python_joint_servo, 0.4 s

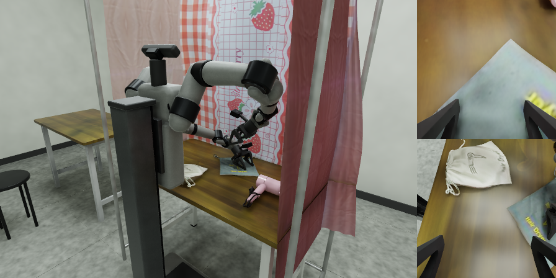R joints -57 95 -73 -129 30 -6 -55, 283 -159 248, -7 69 -72, 100 10 0, 90. L joints -28 -2 -35 -46 -15 -8 -60, 492 -117 20, -8 -77 -63, -99 13 -3, 63. Camera -639 -755 651, 73 60 -34, 64 -77 0
right.servo_j([-0.999, 1.657, -1.276, -2.250, 0.523, -0.108, -0.955])
right.gripper.move(0.090)
left.servo_j([-0.490, -0.030, -0.607, -0.810, -0.258, -0.133, -1.044])
left.gripper.move(0.063)

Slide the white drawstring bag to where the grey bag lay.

left.servo_j([-0.539, 0.181, -0.809, -1.165, -0.031, 0.084, -1.004])
left.gripper.move(0.066)
